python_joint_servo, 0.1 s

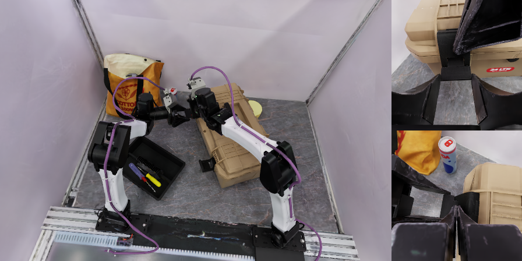R joints 42 120 105 -13 12 5, 465 77 209, 77 44 -46, 50 -87 0, 0. L joints -6 113 64 36 62 15, 460 108 162, 37 -92 -10, -93 -37 -5, 51. Camera -144 30 953, 55 3 -84, 9 -100 3
right.servo_j([0.729, 2.100, 1.827, -0.219, 0.214, 0.086])
right.gripper.move(0.000)
left.servo_j([-0.101, 1.971, 1.109, 0.630, 1.082, 0.266])
left.gripper.move(0.051)

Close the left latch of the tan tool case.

right.servo_j([0.732, 2.105, 1.832, -0.228, 0.239, 0.091])
left.servo_j([-0.107, 1.999, 1.100, 0.583, 1.038, 0.257])
left.gripper.move(0.048)
